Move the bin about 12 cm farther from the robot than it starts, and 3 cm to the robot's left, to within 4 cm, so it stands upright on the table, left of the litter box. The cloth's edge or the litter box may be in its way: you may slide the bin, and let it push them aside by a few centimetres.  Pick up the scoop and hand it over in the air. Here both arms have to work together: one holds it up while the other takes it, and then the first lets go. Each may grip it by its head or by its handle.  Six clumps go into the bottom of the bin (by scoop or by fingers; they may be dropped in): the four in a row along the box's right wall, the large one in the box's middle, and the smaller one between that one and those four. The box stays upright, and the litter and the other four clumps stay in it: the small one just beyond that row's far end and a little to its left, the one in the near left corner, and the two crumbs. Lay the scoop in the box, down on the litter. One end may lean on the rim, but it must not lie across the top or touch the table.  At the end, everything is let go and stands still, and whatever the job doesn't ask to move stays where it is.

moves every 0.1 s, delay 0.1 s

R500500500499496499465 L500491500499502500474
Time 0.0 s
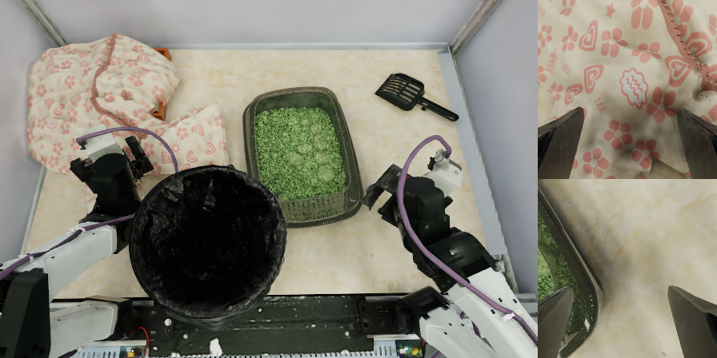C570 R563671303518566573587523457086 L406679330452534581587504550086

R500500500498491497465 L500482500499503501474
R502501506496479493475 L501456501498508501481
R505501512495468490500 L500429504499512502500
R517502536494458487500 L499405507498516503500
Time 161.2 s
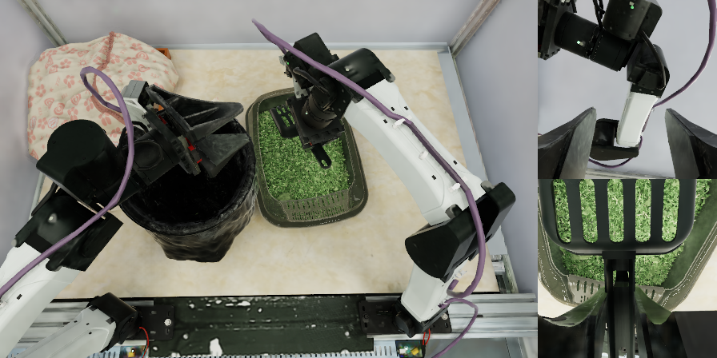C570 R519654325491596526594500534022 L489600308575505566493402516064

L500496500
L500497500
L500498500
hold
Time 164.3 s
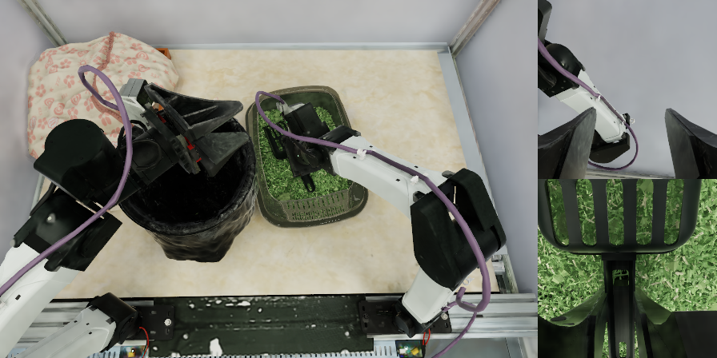C570 R516692329484590540594501535022 L489599308575504566492401515064

R503501505503501500490
R503500504
R503500503
R503500502
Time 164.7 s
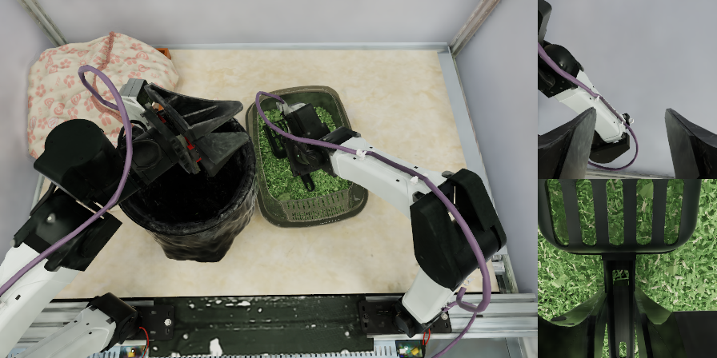C570 R516692330483589542594501535022 L489599308575504566492401515064

R503500501
R503500501
R503500500
R503500500
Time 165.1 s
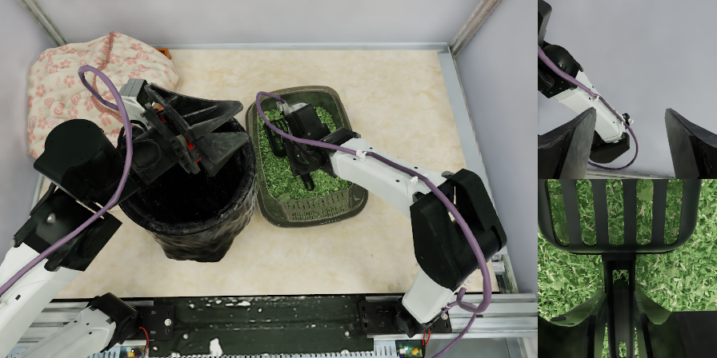C570 R516692330483589543594500535022 L489599308575504566492401515064

R503500499
R502500499
R502500499
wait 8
R501500499500500499526
R501500499500500499526
R501500499499500499525
R497498499
R496499499
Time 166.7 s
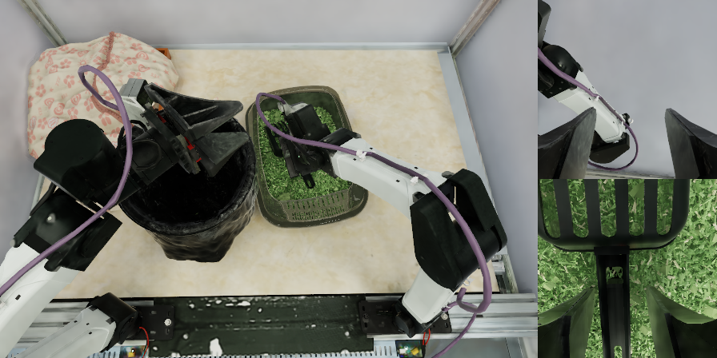C570 R518693330486589544594498535047 L489599308575504566492401515064

R495498499
R495499499
R496490499
R496482499
R497462499
R495442503502500503500
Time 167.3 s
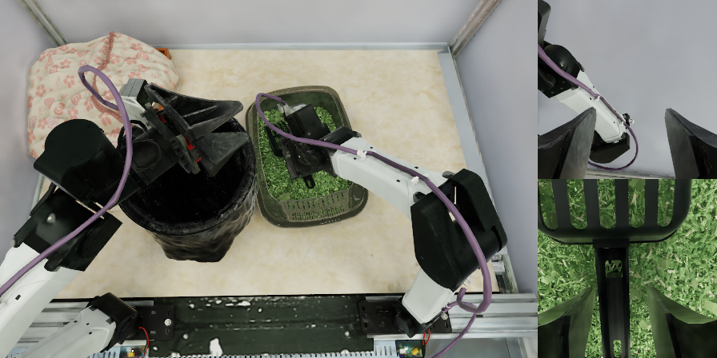C570 R518692328487591540594497535047 L489599308575504566492401515064

R496422506508501506500
R498411507513501507500
R503408504518502508500
R506408504521503508500
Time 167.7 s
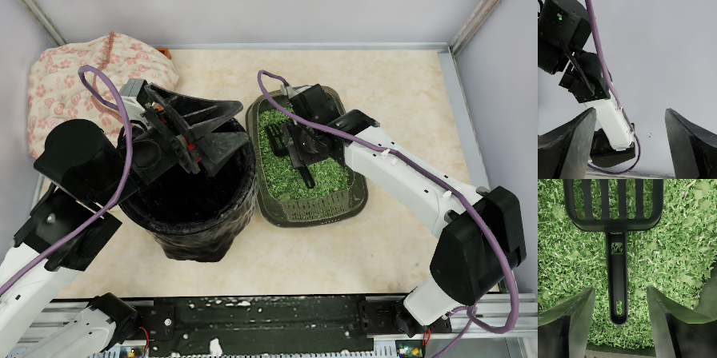C570 R518669329483587547594500535047 L489599308575504566492401515064

R506418505521504507500
R505427507521504506500
R501445509517503505500
R499461508513503503500
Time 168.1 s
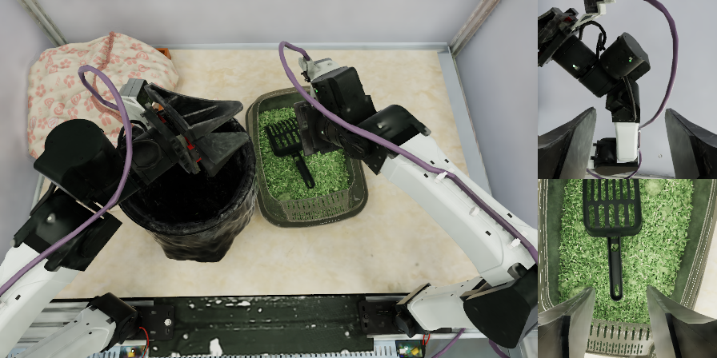C570 R521650329479577560595500532047 L489599308575504566492401515064

R496475507509501502500
R495481507507501502500
R493483506507500502500
R493483507507500503500
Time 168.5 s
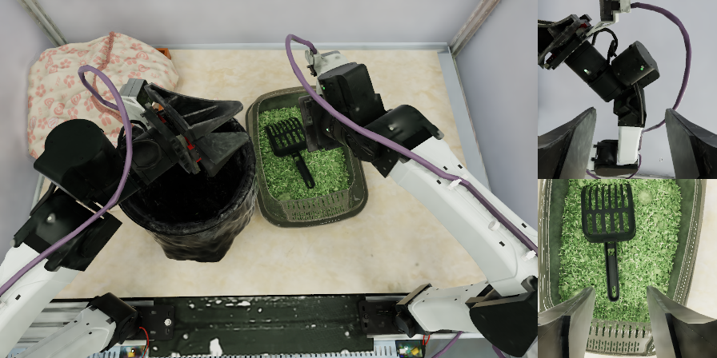C570 R522647329480575563595499531047 L489599308575504566492401515064

R493483507507500503500
R492483507507500503500
R493483507507500503500
R494485507506500503500
R496489506504500503500
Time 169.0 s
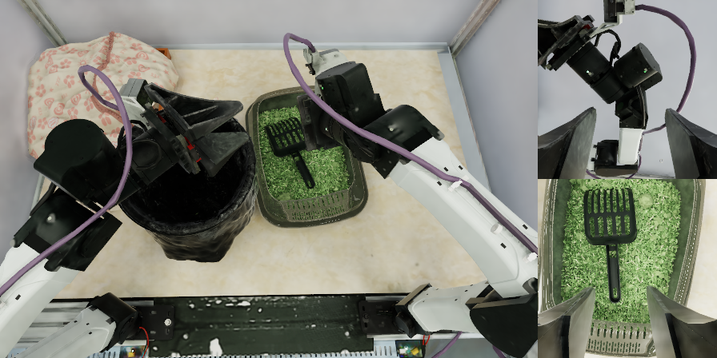C570 R521644330480573565595499531047 L489599308575504566492401515064

R498495504
R499500502
R500502500
R501503500
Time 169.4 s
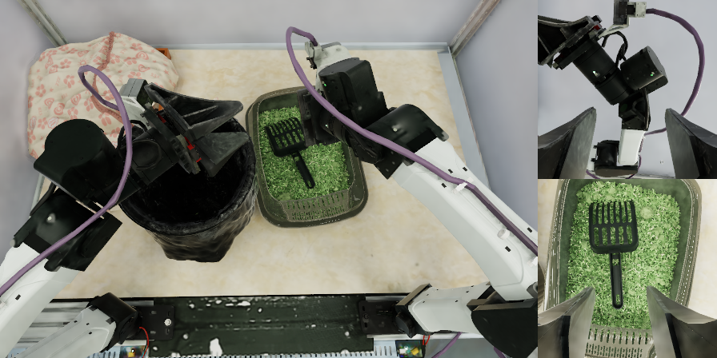C570 R520642331478570568595500531047 L489599308575504566492401515064

R501503499
R501503499
R501503499
R501503499
R501503499
R501503499
R501503499
R500503499
R500503499
R500503499
R500503499
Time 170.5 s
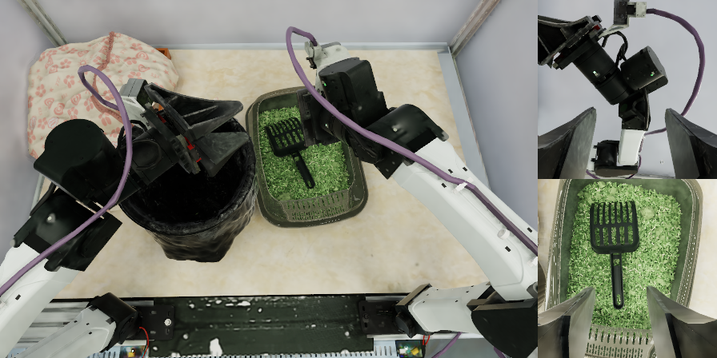C570 R520642331478570568595500531047 L489599308575504566492401515064

R501503499
R501503499
R501503500
R500503499
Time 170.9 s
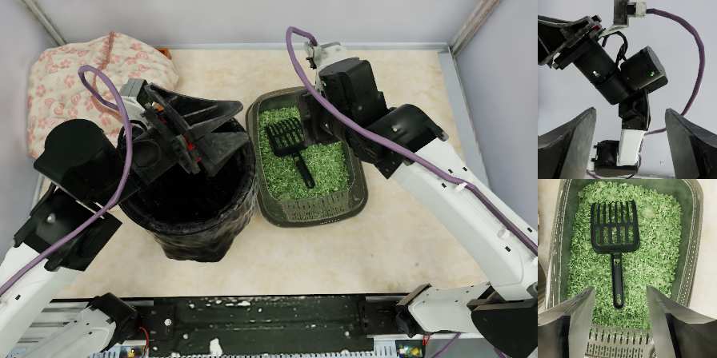C570 R520642331477570568595500531047 L489599308575504566492401515064

R500503499
R500503499
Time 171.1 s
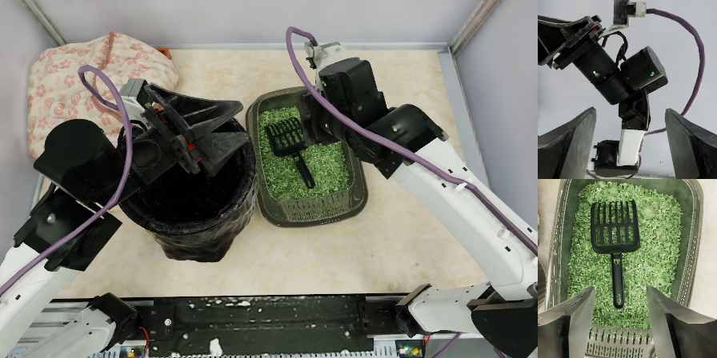C570 R520642331477570568595500531047 L489599308575504566492401515064

done
